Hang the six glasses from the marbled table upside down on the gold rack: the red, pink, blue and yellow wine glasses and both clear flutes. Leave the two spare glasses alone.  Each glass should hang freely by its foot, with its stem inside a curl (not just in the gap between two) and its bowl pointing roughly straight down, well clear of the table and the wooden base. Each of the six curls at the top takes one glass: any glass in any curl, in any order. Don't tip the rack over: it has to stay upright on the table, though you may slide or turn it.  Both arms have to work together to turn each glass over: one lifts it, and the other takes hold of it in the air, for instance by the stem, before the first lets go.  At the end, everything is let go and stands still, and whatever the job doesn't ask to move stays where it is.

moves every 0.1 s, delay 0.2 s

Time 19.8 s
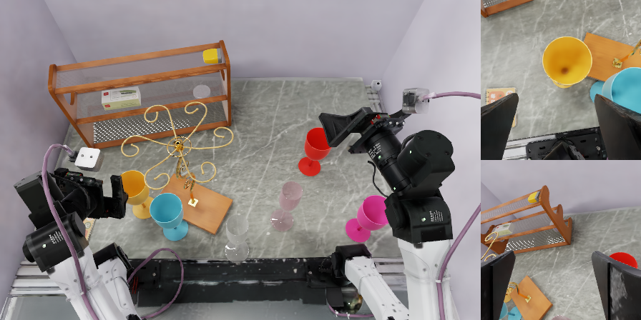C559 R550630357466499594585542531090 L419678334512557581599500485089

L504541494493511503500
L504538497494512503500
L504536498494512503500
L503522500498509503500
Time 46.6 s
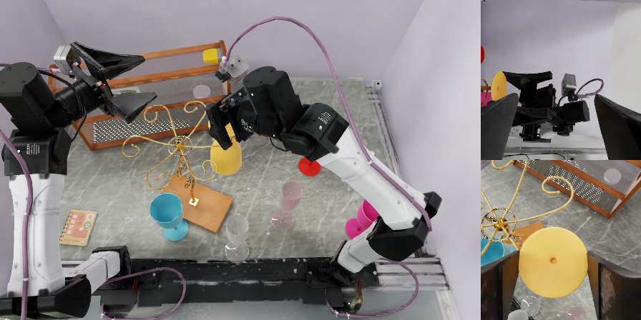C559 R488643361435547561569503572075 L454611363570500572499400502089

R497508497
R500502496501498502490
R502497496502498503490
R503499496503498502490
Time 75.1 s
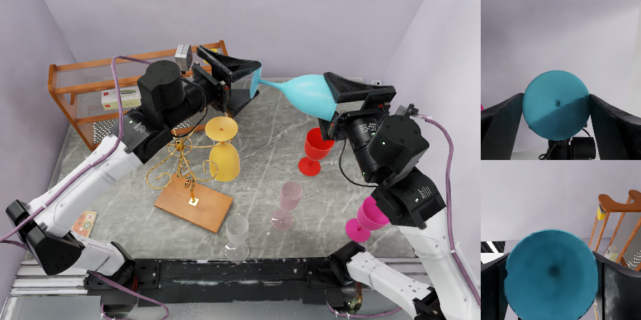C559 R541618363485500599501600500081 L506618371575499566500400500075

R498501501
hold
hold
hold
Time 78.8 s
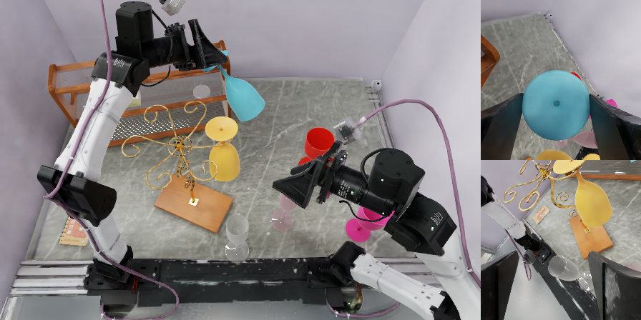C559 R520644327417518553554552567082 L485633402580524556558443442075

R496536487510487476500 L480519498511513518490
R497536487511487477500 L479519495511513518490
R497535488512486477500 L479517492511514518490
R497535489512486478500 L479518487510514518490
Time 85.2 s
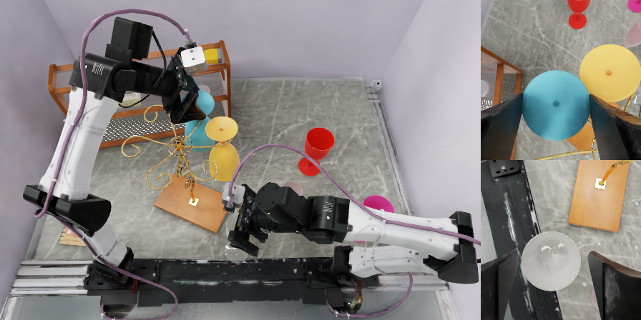C559 R495690315422559519524500597082 L478642375581552526525509404075

R493505502 L496503514493495499490
R494505502 L491504514492495496490
R495502501499501500500 L484502508494494494490
R496499500500500501500 L480498506496495493490
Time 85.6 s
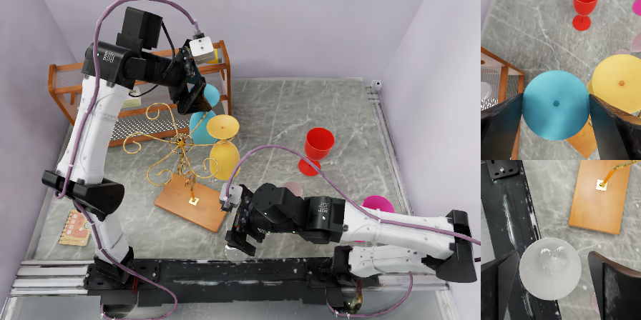C559 R493691316422559520524500597082 L480643381581553526527506404075

R497499500 L482498498499497494490
R497499500 L484489489504499495490
R497499500 L489485486506500496490
R498500500 L494488488506500496490
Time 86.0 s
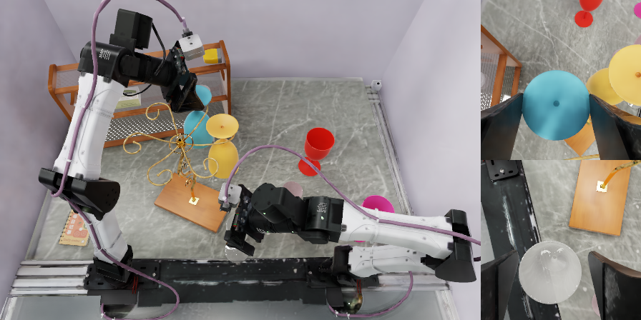C559 R493691316421559520524500597082 L474647384581553526532498405075

L498496492505501497490
L500505494503502498490
L500503496502502498490
L499500496503501498490
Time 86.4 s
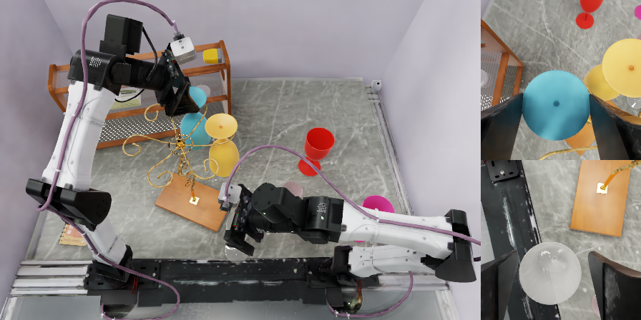C559 R493691316421558520524500597082 L472646382581551529533500406075

L499497494504501498490
L499499492503501498490
L498501491
L499501492
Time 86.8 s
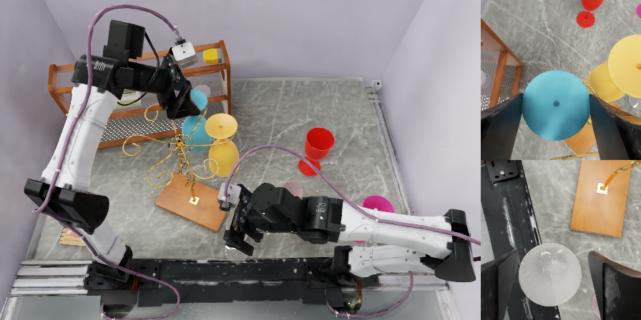C559 R492691316421558520524500597082 L472649382582550529533501406075

L499501492
L499501492
L498501492
L498501492
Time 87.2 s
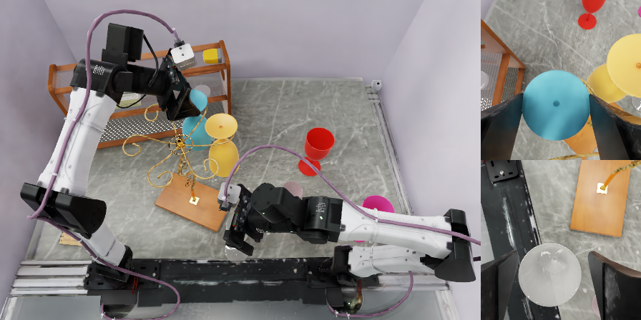C559 R492691316421558520525500597082 L472649382582549530533503406075

L498501493
L499501494
L499502495
L499501496
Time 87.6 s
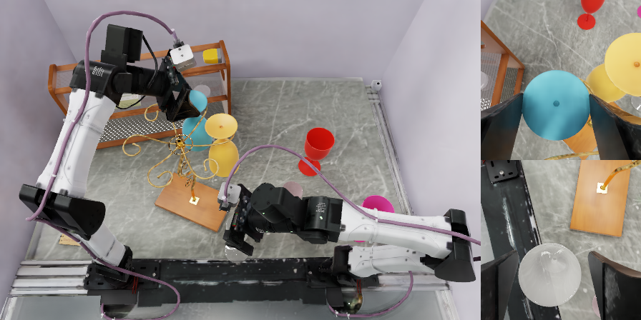C559 R492691316421558520525500597082 L472649382582548530533503406075

L499501496
L500501498
hold
hold
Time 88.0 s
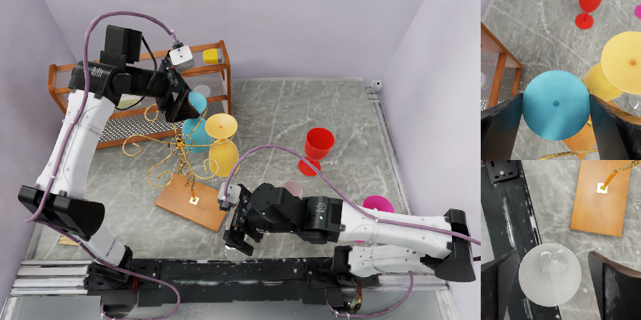C559 R492691316421558520525500597082 L472649380583548529533502405075

hold
R500499500500500500470 L500501500499500501516
R500499500500500500470 L500501500499500501516
R500499500500500500465 L500501500500500501514
R500499500500500500485 L501499504
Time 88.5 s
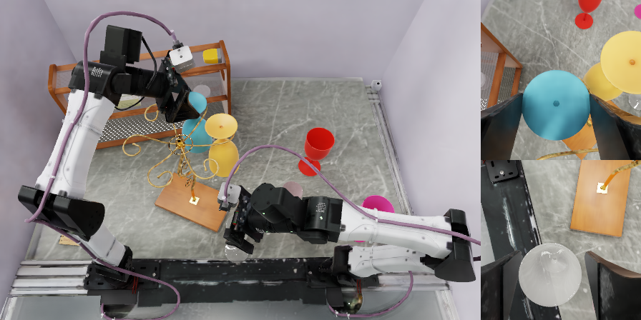C559 R492691316421558520525500597064 L472649380582549529532501405082

R500485501499500500486 L502489505502500499500
R501471501499501500487 L502481504
R508454505496504504487 L505471502499499497500
R515441509493508508490 L508468498496498496500
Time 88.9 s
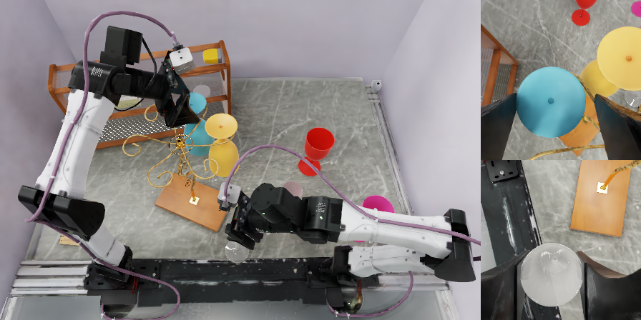C559 R493691316422559520525500597053 L472649379582550528532500405089

R526447514491512511490 L511473495492495493500
R534453516489515512490 L514479493488493490500
R528468510490511510490 L513489492487494491500
R527471508489511511490 L514488494487492489500
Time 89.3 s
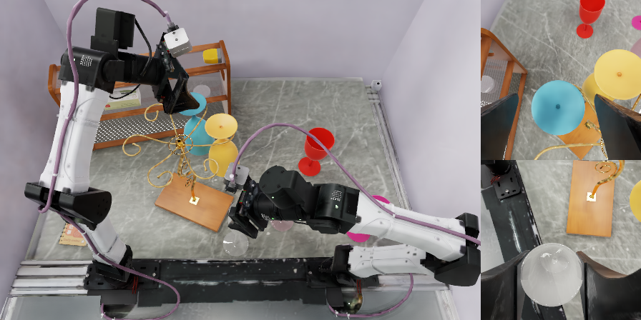C559 R497675321419553526535507593053 L473638380583545531535499406089

R525471510489512512490 L514484497488491488500
R529468513488515515490 L517481498488489486500
R532463514489517517490 L517480498487488485500
R531461511490516519490 L517480498487488484500
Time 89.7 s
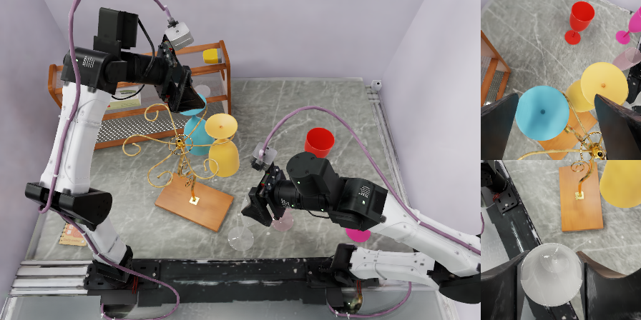C559 R504669325419549533546518587053 L476637379584544531541485410089

R530462510490516519490 L516478500488487484500
R528467510490515518490 L516478501488487484500
R527469510491515517490 L516478502488487484500
R525471509492515517490 L515478503488487484500
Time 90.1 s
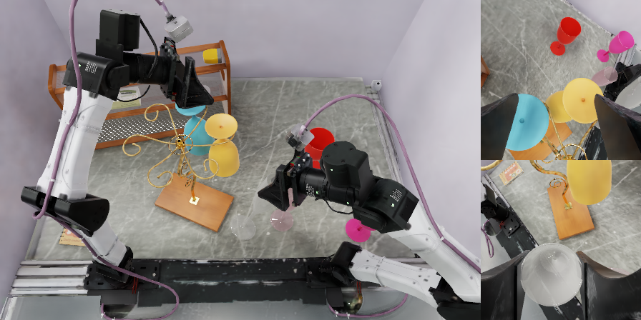C559 R514661331421540546559533573053 L480634376587538533546467417089

R524471508492515518490 L515479503488487483500
R524471508493515518490 L515479503489487483500
R525470509493515518490 L515478503489487483500
R524470509494515518490 L514476503489487482500
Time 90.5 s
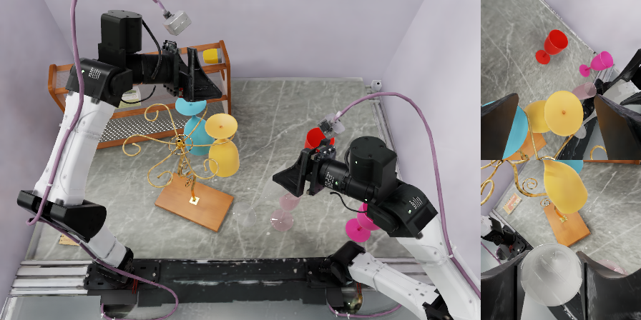C559 R522655337426533559567547557053 L484631375588532536548450428089

R522470508495514519490 L513476504490487482500
R521470506495514519490 L513478504489487482500
R521468506496514520490 L514478504489487482500
R521466507497514520490 L514477504490487482500
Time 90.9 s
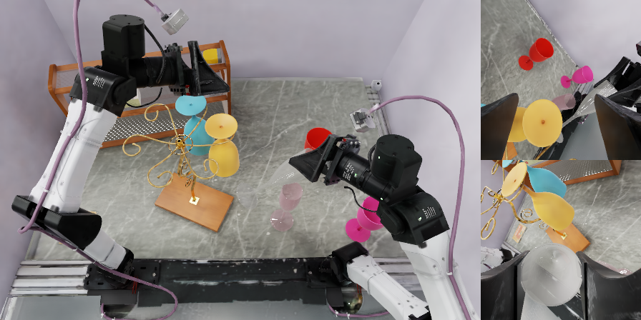C559 R532649342436526572569561539053 L487628374588526540547435440089

R521466507498514521490 L514478504490487481500
R520465507499514521490 L513479504490487481500
R519464507500513522490 L512478504490487480500
R518461508501513522490 L512477504490487480500
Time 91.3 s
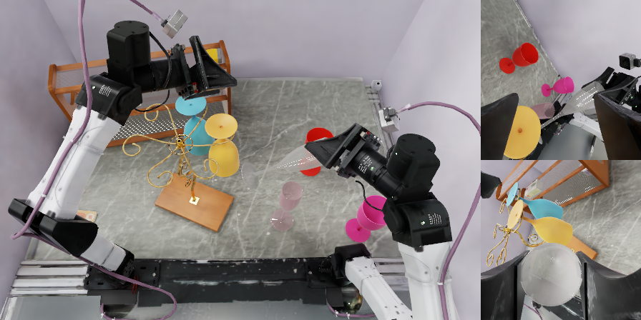C559 R541643347450521584563576519053 L492626373587521546542421456089

R518461509502513522490 L512477504490487480500
R517461509503512522490 L512477504490487479500
R517462511503512522490 L512478504490487479500
R518464512503513523490 L512479504490487479500
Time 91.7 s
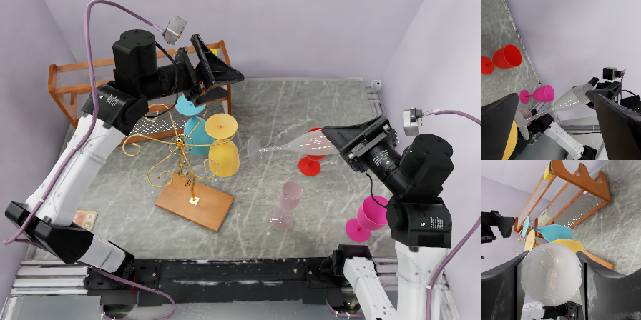C559 R547637350460515591551586508053 L496624373585516550535412468089

R518463513503512524490 L512479504490487478500
R520463513503513524490 L512479503490487478500
R521464513504513523490 L511480503491488479500
R516468509504510518490 L507479504494489482500
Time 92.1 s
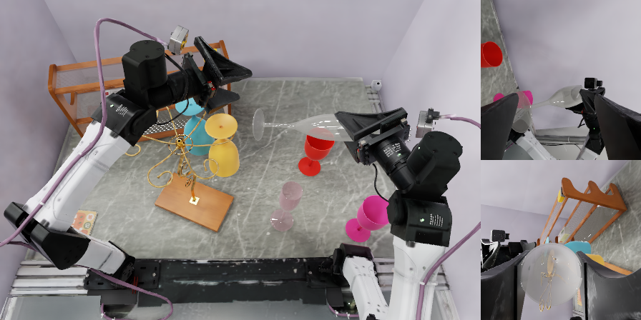C559 R552631354470510595532595500053 L500623371583512555525405483089

R513471507505509516490 L505480505496490483500
R511472505505508514490 L504481504497491485500
R511472505505507513490 L505483503497491486500
R509474503505506511490 L504483502498493487500
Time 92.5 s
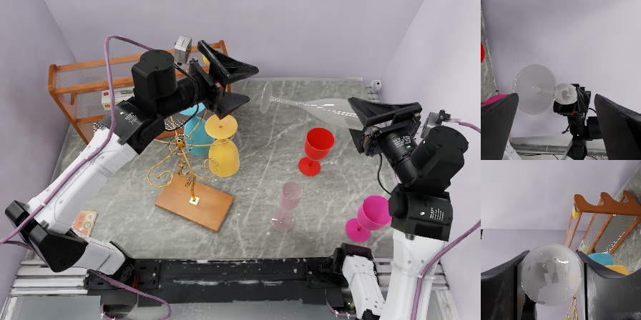C559 R557625358479506598513599496053 L504622371580508560514401495089

R503477501505503508490 L502484502499493488500
R499480499505501506490 L501486503499494489500
R494481497506498504490 L501486502500494490500
R492480496506497504490 L502485501500494490500
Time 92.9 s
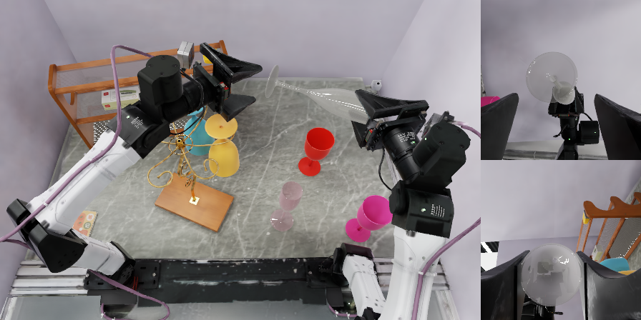C559 R559623360482506598504600495053 L506622371578506562509400499089

R493481496506497503490 L501486501501495491500
R496483497506499502490 L499486502501495492500
R499484497506500500490 L498487502502496493500
R500484497506500500490 L498487502502496493500
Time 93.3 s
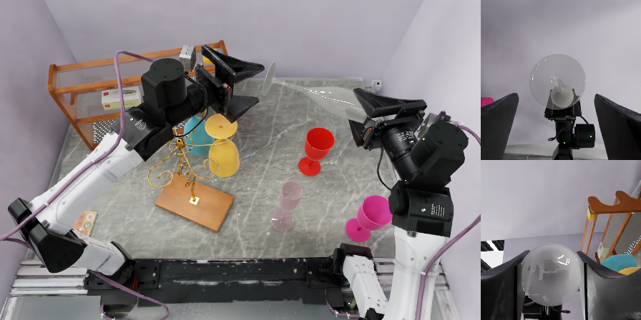C559 R557622360480505598500600495053 L508622371577505563505400502089

R500485497505500500490 L498487502503496494500
R500485497505500500490 L498487501503496494500
R500486497505500499490 L498488501503497495500
R500490498504500499490 L498489500502498496500
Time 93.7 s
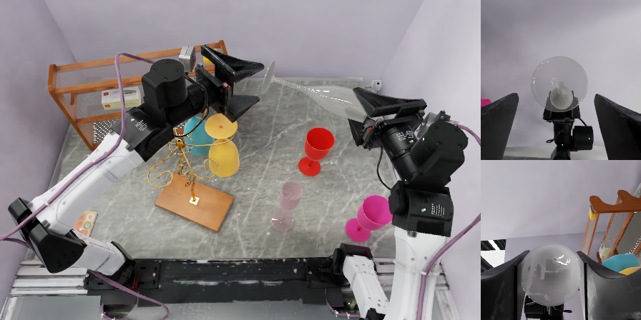C559 R557621360480504598500600496053 L508621371576504565504400502089

R500495499 L498492500502499497500
L499497500
hold
L501502500
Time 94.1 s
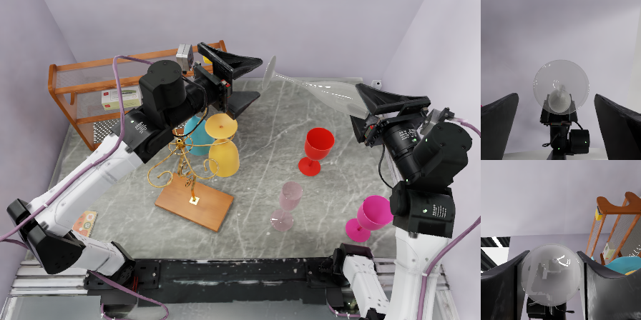C559 R557618359480500598500600501053 L507618371575499566499400500089

L501503500
L501503500
L501503500
L501503500
L501503501
L500503501
L500503501
L500503501
L500503501
L501503501
L500503501
L500503501
L501503501
L501503500
R496501499500498499490 L501502500
R492502498500496497490 L501502500
R489502497500495497490 L502501499
R487502496501494496490 L502501499
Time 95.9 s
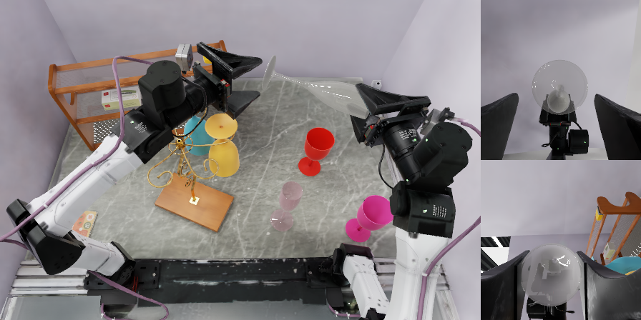C559 R557618359480499598500600501053 L507618371575499567499400499089

R490502497500495497490 L502501499
R491502497500496498490 L502500499
R491502498500496499490 L502500499
R492501498500496499490 L502500499
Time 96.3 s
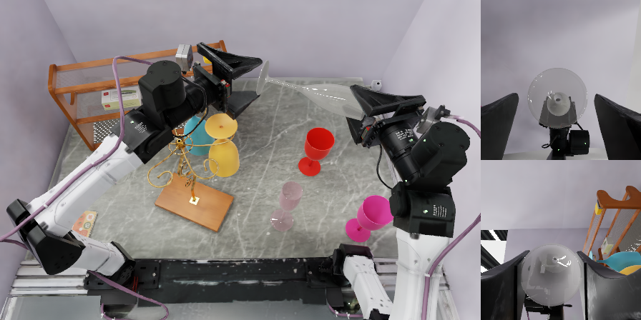C559 R554618358475499597502600501053 L507618371575499567499400500089

R494501499500497499490 L502500499
R496502500500497499490 L502500499
R497501500500498500490
R499501500499499502490
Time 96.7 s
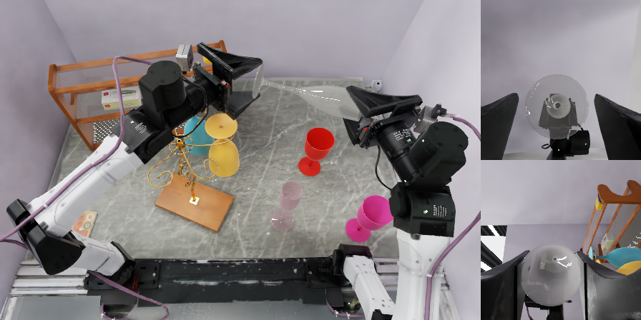C559 R552618358472500596502600501053 L507618371575499566499400500089

L500500501500500500494
L500500501500500500495
L500500501500500500488
R499501500 L500500501500500500492
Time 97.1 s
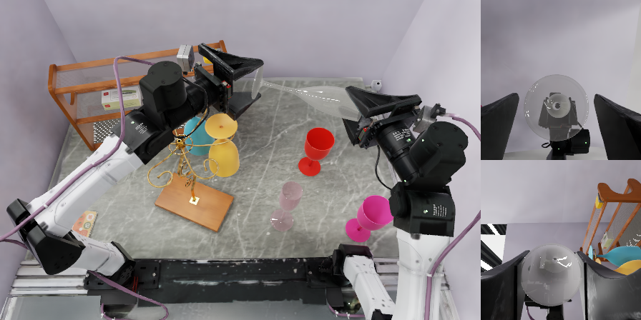C559 R552618358471500596502600501053 L507618370575499566499400500086

L500500501500500500474
R498501500 L500500501500500500479
L500499501500500500485
L499499501500500500487
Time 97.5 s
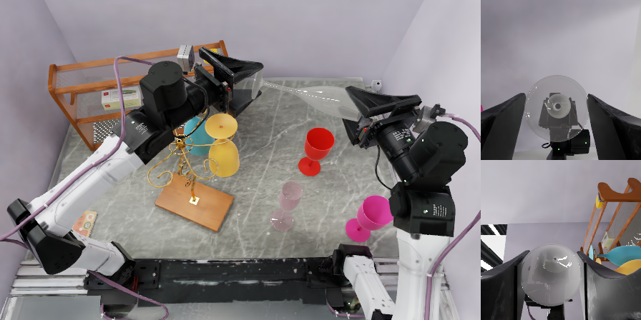C559 R552618358471500596502600501052 L507618371575499566499400500071

L499499501500500500487
L500499500500500500487
R500500499500500500538 L500499500
R500500499500499500538
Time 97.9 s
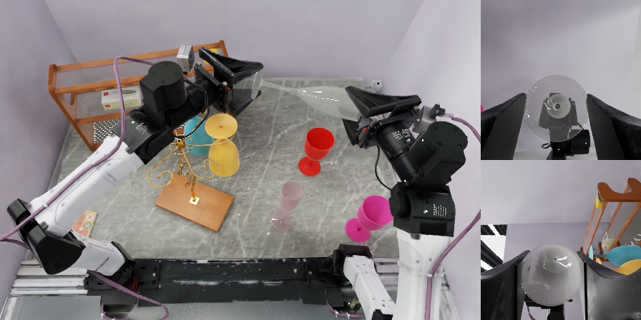C559 R551618358472500596502600501052 L507618371575499566499400500071

R501500498500499500533
R501501498 L498494498
R508501495 L497489497503500497490
R517502493500501497500 L497489497503500497490
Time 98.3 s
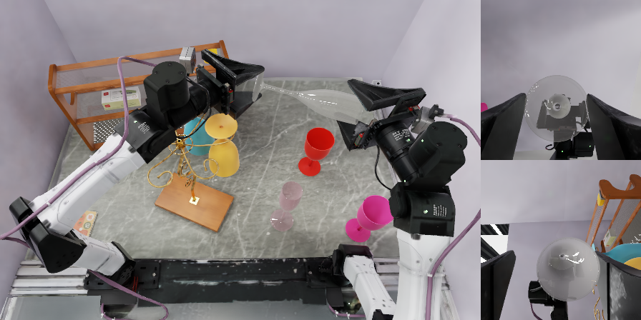C559 R551618357470500595500600500089 L508621371575503566502400502071

R524503492500501497500 L497489497503500497490
R521505490499498496500 L497489497503500497490
R517509488498495495500 L488489503505499501490
R514513488496493494500 L478489508507498506490
